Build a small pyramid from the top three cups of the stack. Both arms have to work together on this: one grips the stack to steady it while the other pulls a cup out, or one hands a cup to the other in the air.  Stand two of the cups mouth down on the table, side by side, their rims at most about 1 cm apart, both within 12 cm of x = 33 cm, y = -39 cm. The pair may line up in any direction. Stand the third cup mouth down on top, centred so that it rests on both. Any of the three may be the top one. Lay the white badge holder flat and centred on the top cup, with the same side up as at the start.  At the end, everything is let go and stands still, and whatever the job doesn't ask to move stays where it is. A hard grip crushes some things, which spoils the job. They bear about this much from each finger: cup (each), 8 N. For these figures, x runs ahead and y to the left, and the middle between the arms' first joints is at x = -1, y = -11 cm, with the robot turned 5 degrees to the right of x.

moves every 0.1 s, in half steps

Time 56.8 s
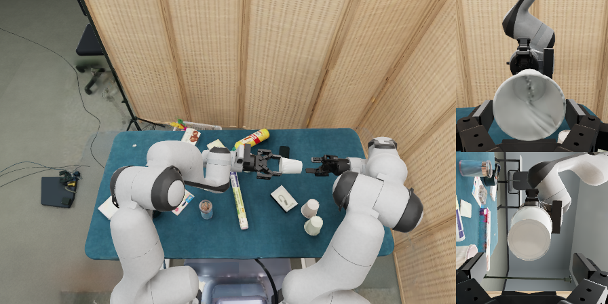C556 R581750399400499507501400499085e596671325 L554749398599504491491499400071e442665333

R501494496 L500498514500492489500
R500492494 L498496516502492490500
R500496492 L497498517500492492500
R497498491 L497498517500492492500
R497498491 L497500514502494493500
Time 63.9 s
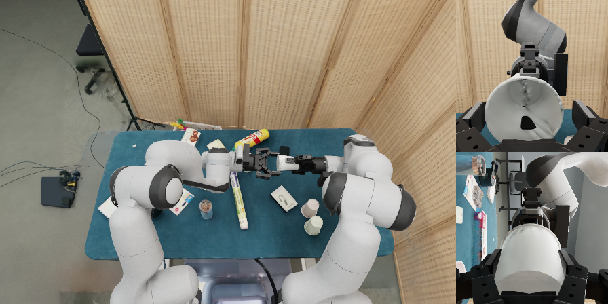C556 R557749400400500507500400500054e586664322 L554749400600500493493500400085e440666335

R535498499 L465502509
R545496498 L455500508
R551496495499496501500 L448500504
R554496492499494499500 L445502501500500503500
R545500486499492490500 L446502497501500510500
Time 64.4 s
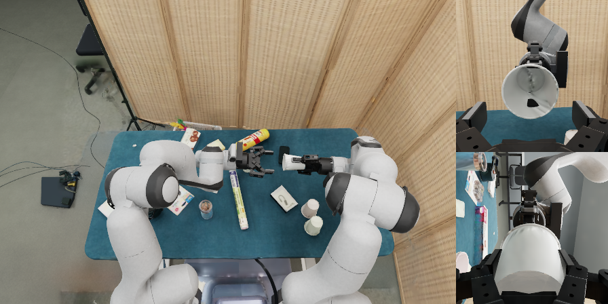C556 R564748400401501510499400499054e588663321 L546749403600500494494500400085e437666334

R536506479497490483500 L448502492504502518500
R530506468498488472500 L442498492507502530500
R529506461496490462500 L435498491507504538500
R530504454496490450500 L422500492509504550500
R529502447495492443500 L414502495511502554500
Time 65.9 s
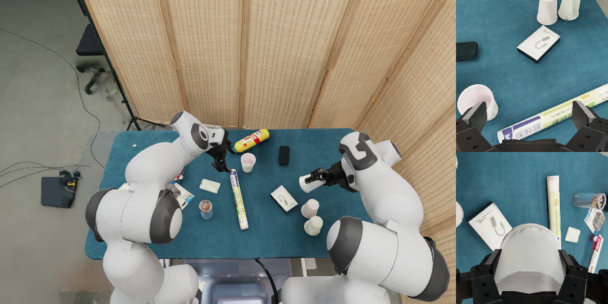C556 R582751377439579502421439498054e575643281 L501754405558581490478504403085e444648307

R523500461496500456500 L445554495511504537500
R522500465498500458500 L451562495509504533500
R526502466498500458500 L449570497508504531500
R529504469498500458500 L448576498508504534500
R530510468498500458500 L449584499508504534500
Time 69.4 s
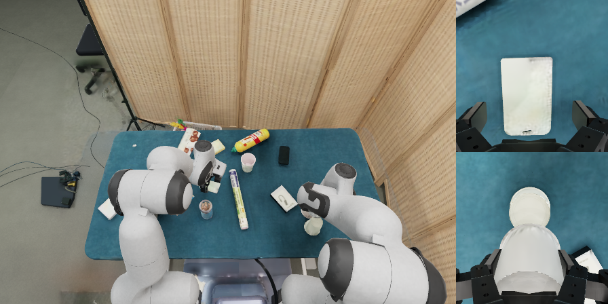C556 R593778361500600500400500497054e569642274 L472805405500600499468499405085e447660328

L497494500
L499494499
R499498496 L497494497
R499498496 L499494496
R499498496 L499494496
R499498496 L499494496
R499498496 L499494496
R499498496 L499494496
R499498496 L499494496
R499504493 L500506497500500500489
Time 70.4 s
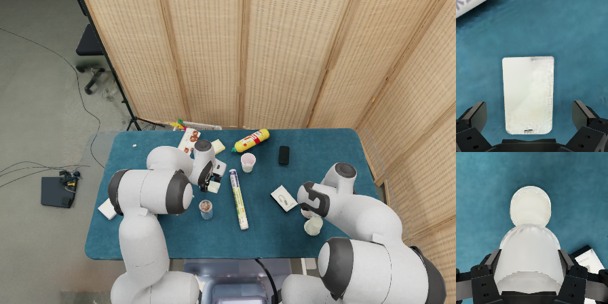C556 R593778361500600500400500497054e569642274 L472805406500600500469500405085e446660328

R500508492 L500514497500500500489
R499512490 L500518497500500500490
R499514490 L501524499
R500516492 L503530497
R502516493 L504536499
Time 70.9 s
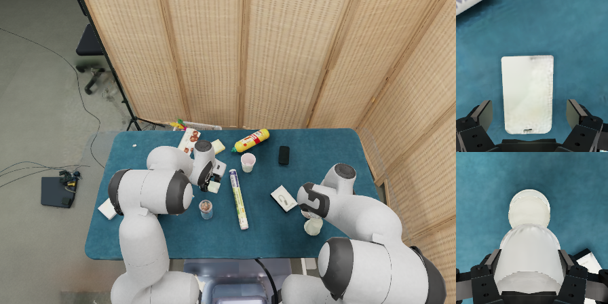C556 R593779360500600499400500497054e569642274 L472805405500600500468500405074e447661328

R501518496 L506540500
R503518497 L506540500
R501516499 L506534500
R503514500 L506528503
R501512501 L504522504
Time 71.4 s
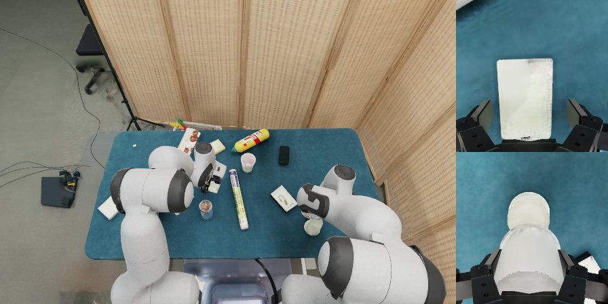C556 R593780359500600499400500497054e569642275 L472808405500600500468499405074e447662330

R503510503 L504520504
R503510503 L503520506
R503510500 L503520506
R503506500 L504518504
L504514504
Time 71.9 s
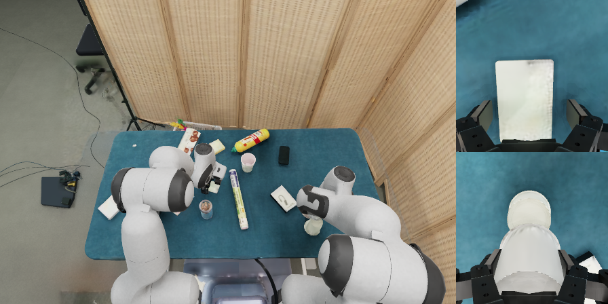C556 R593782359500600500400500497054e569642276 L472810405500600500469500405074e447663331

L503508506
L501502507
L500498506
L500496503
hold
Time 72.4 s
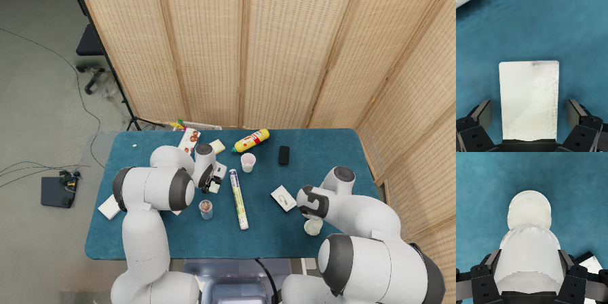C556 R593782359500600500400500498054e569642276 L473811406500600500469500405074e447664332

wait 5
L499498496
L499498496
L499498496
R499498501500498500516 L499498496500500500460
R499498501500498500516 L499498496500500500460
R499498501500498500514 L499498496500500500460
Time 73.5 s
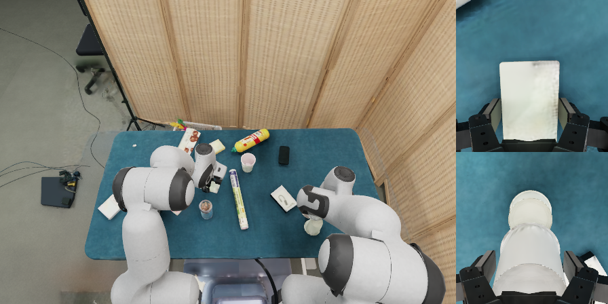C556 R593782360500600500400500497069e569642276 L473811406500600500469500405056e447664332

L499498496500500500460
R499492499 L499502496500500500460
R499486499 L499502499500500500460
R499466499 L499498499500500500460
R497448497 L500496500
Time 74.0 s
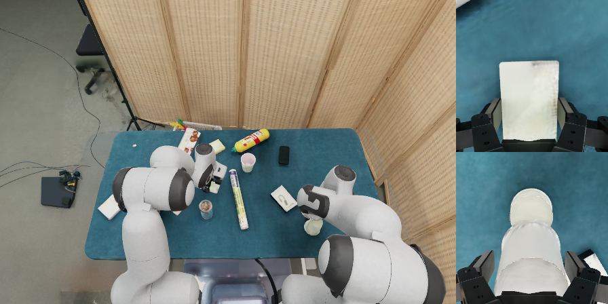C556 R593780360500600500400500497070e569642274 L473811405500600500469500405054e447663332

R497424494 L500482500
R497406494 L500470500
R497420491 L500468500
R507420493 L500440500
R518422493 L501414499
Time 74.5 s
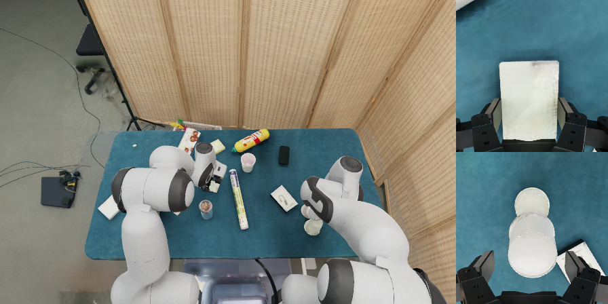C556 R594766361500600501400500497070e566642264 L472808406499600500468500405054e447662330

R538434496 L500392497
R554446501 L501380496
R557462501 L500388492
R568480504 L503392486
R576490509 L504396482
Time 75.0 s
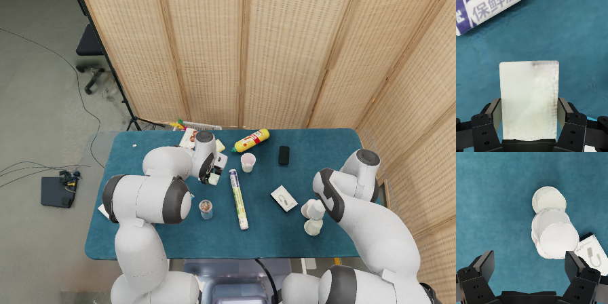C556 R604756362501600502400501497070e566642260 L473790407498600500470500405054e447654319

R578498511 L507404482
R583506517494500503500 L520404478
R589512519494500503500 L530404474
R587514521493500501500 L537408472499502496490
R590514524493500501500 L551414470499502496490
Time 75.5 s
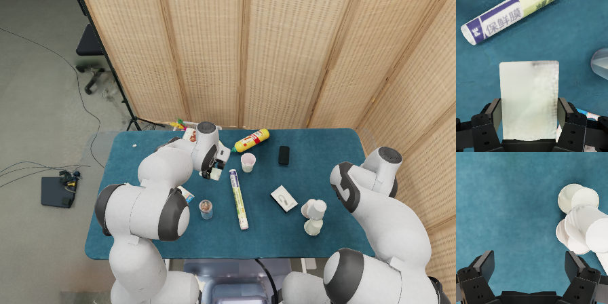C556 R620755364501600503400501497070e570642266 L476774405497600500469500405054e448649309

R592514525493500501500 L564422465
R589514525494500503500 L573430466499500493490
R589512525494500503500 L584444463499500493490
R589512525494500503500 L591454462
R585512527496502504500 L591462462
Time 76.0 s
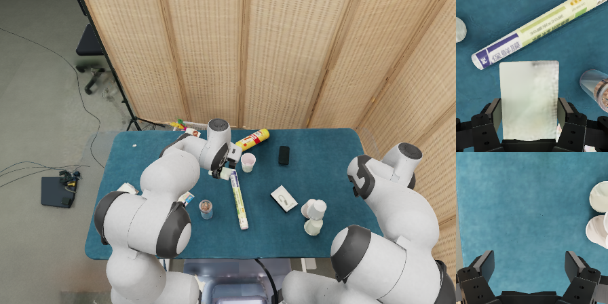C556 R638755367502600502400502496070e575642276 L489764400498600501468500405054e450646302

R583512528494502506500 L595470460
R583512531496502507500 L597476462
R576512532497502508500 L594482464
R567512532498502507500 L594484464
R559514532500502508500 L595486466
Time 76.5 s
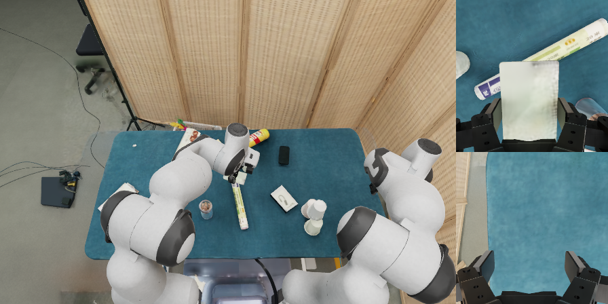C556 R655755369504600500400504497070e581644286 L506762393498600501469501405054e453646300

R549514530500502508500 L592488469
R535512527500500508500 L597490470
R527512524500502508500 L598494472
R517510523501502510500 L595498474
R505510520501502510500 L599502476
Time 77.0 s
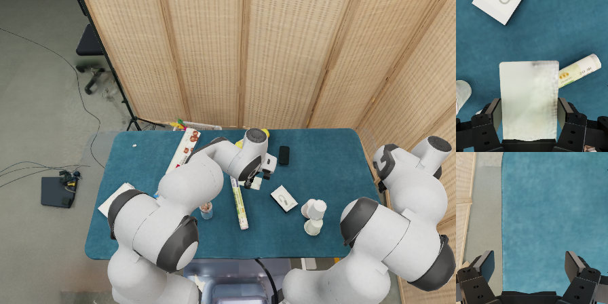C556 R663755371504600499400504496070e584646291 L522760385500600502469502405054e456646299

R498510518501502510500 L601504477
R491510517501502510500 L598504480
R488510517501502510500 L601504480
R487510515503502509500 L601504480
R487510515503502509500 L598502480
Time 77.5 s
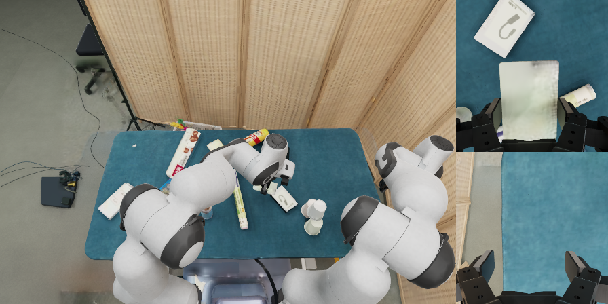C556 R664756371502600500400502497070e585647293 L538761379500600502469502405054e460648302

R491508514501500507500 L601502480
R494506511 L604502477
R497504508 L601502480
R497500506 L604502477
L604504477
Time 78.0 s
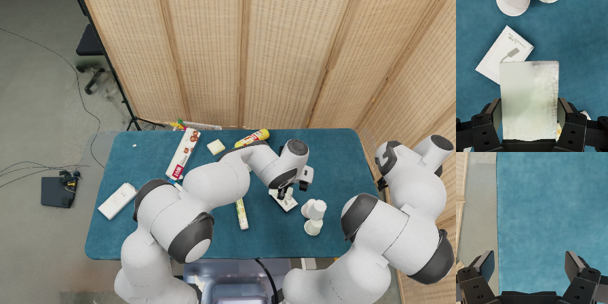C556 R663757373499600500400499497070e586648294 L554760373500600502469502405054e465651307

R499498499 L602504479
R499498496 L604504477
R499498496 L605502476
R499498496 L601502477
R497498497 L575502488
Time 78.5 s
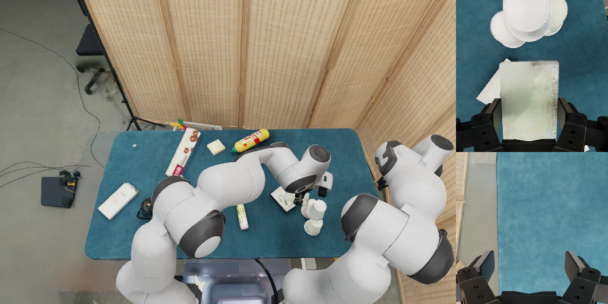C556 R663757373499600500400499497070e586648294 L570761367500600502469502405054e472655311

R497498497 L567502491
R497498497 L559500495
R497498497 L557498495
R497498497 L555498494
R497498497 L548500495
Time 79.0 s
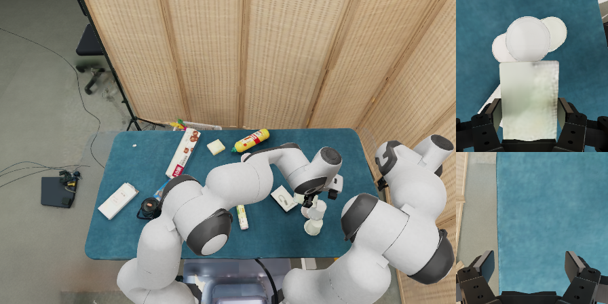C556 R663757373499600500400499497070e586648294 L578761365500600501469501405054e476659313

R497498497 L542500495
R497498497 L538500496
R497498497 L537500498
R497498497 L537498498
L534498498
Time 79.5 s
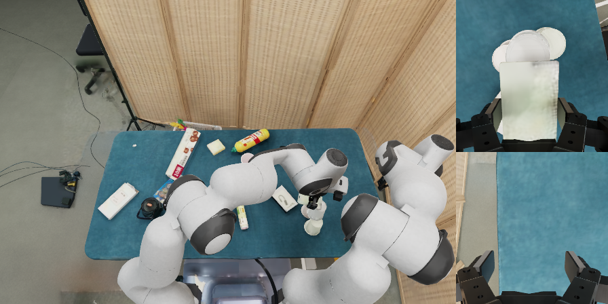C556 R663756373499600500400499497070e586648294 L582761363500600501469501405054e479660314

L530498499
L525500500
L521500502
L520500503
L517498503
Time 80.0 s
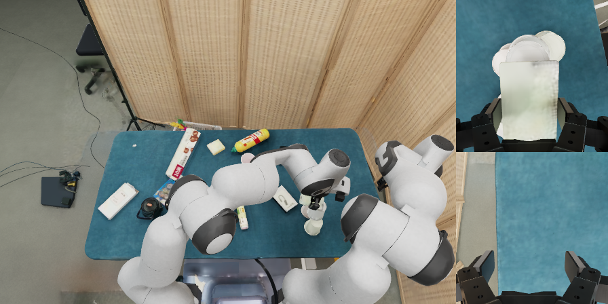C556 R663757373499600500400499497070e586648294 L583761363500600501469501405054e480661314

L517498503
L516498502
L513500502
L508502500
hold
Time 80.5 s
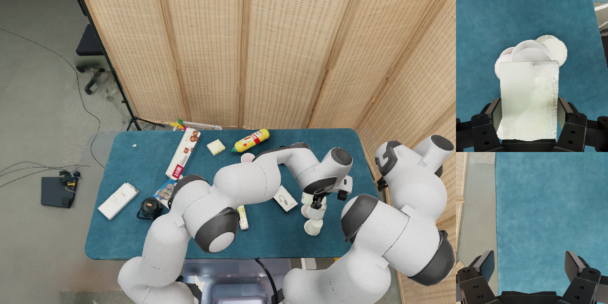C556 R663757373499600500400499497070e586648294 L585761364500600500469500405054e481663315

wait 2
L496496499
L496496499
L496496499
L496496499
L496496501
L496496501
L503498497
L510498496
L524502490
L536506485
L543510484
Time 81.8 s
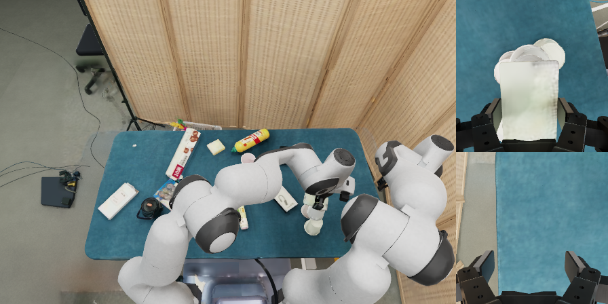C556 R663757373499600500400499497070e586648294 L587760362500600500467500405054e482663315

L538514488
L533522493
L525526497
L523528500
L520528500
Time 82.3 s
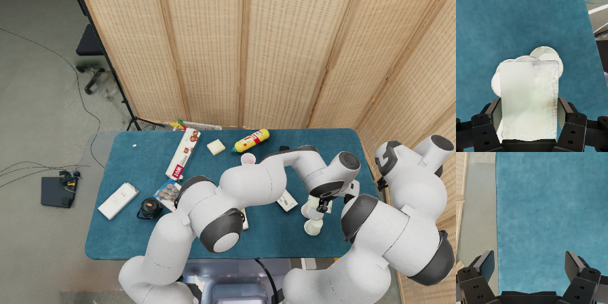C556 R663756373499600500400499497070e586648294 L591763360500600500467500406054e485666316

L520526500
L520524500
L518524502
L517520503
L516516504
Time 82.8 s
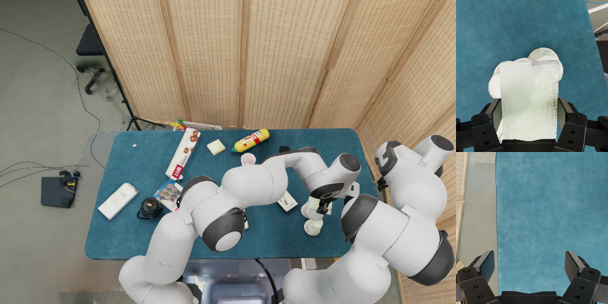C556 R663756373499600500400499497070e586648294 L592765359499600499467499406054e486667317

L516514504501494499490
L516512504501494499490
L514510503
L511508503
L507504502
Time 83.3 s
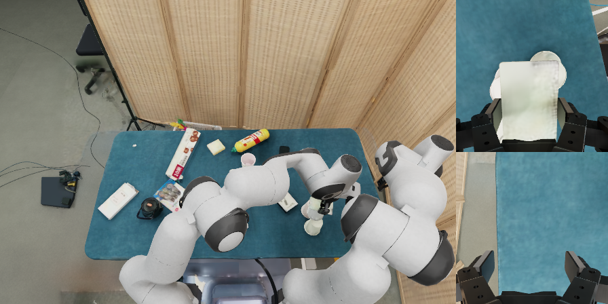C556 R663756373499600500400499497070e586648294 L593767360500600499469499405054e487668317

hold
hold
L499498501
L497498500
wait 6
L496498499500500500520
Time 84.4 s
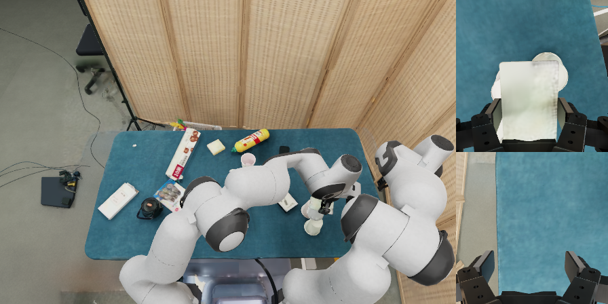C556 R663756373499600500400499497070e586648294 L594767360500600499469499405054e488669317

L496498499500500500520
L496498499500500500520
L496498499500500500514
L496496499
L496494499
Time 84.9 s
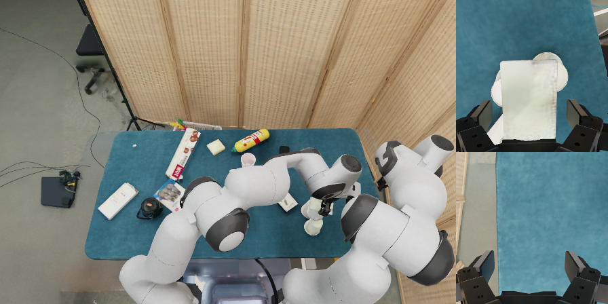C556 R663756373499600500400499497070e586648294 L594767360500600499469500405074e487669317

L496478499
L496462499
L496434499
L494410497
L494396494
L494390491
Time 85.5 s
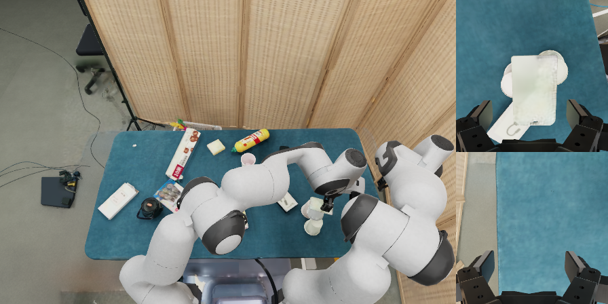C556 R663756373499600500400499497070e586648294 L594755362500600503470502405074e486666315

L497408489
L497428486493502501500
L497458486492504500500
L499480484492504500500
L499492484490504501500
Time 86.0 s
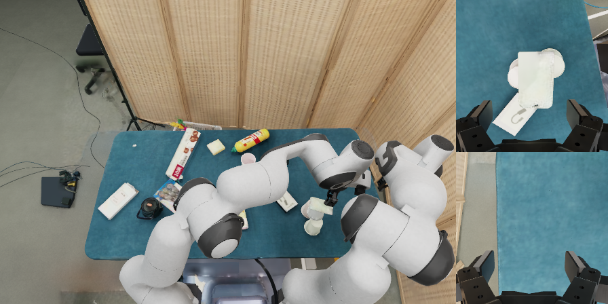C556 R663756373499600500400499497070e586648294 L594745362500600504470504405074e484663313

L499496484490504501500
L500496486490504501500
L500496486492504500500
L502496490493502498500
L503496494
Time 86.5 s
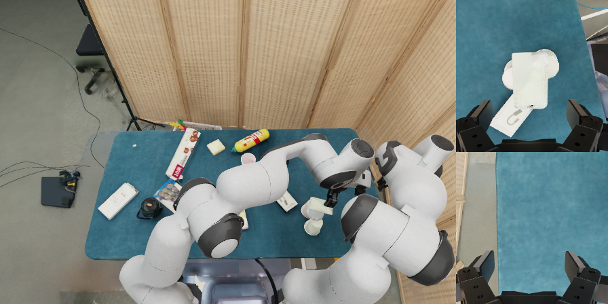C556 R663756373499600500400499497070e586648294 L593744360500600501469501405074e484663313

hold
hold
hold
hold
hold
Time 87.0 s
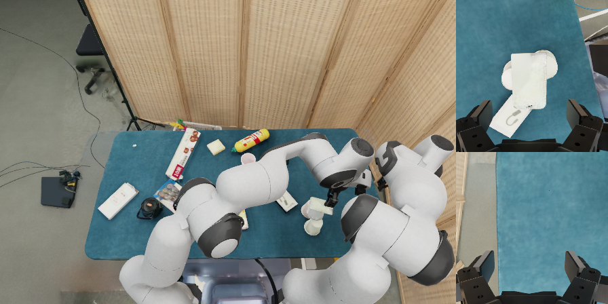C556 R663756373499600500400499497070e586648294 L593744360500600500469500405074e484663313

hold
hold
hold
hold
hold
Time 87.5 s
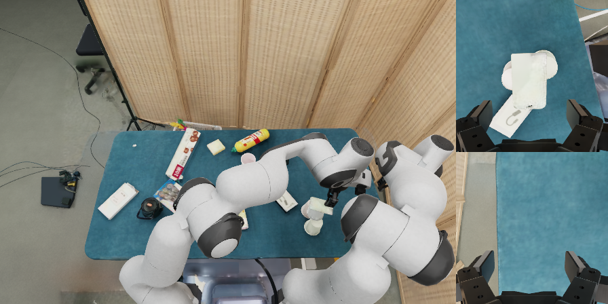C556 R663757373499600500400499497070e586648294 L593744360500600500469500405074e484663313

hold
hold
hold
hold
hold
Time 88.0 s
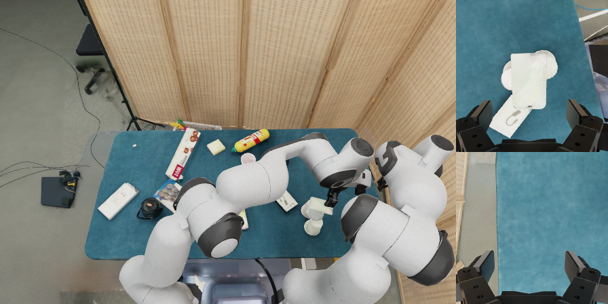C556 R663757373499600500400499497070e586648294 L593744360500600500469500405074e484663313

done
